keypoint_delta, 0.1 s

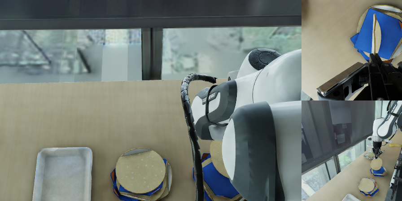R 214 1069 551, 0 100 0, -59 0 -81, 3. Camera 1211, 0 85 53, 100 0 0

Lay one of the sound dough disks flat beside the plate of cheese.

R500497495498500496503500503
